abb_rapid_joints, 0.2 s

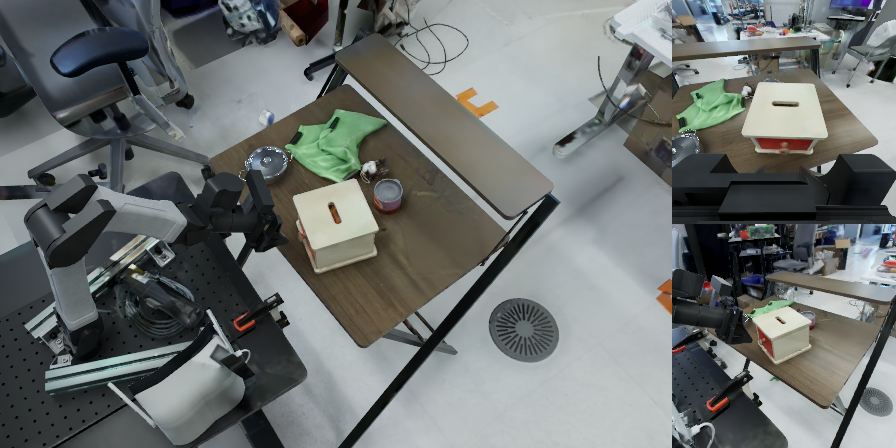R joints 8 102 48 22 15 9, 449 23 96, 85 -15 -51, -17 -98 1, 50. Camera 176 -666 1277, 28 46 -84, 86 -52 0
MoveAbsJ [7.8,102.2,48.2,21.7,15.2,9.2], vmax, fine, tool0;
g_MoveTo 50.0;

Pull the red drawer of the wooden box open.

MoveAbsJ [7.9,105.8,48.1,24.6,16.7,10.1], vmax, fine, tool0;
g_MoveTo 51.5;
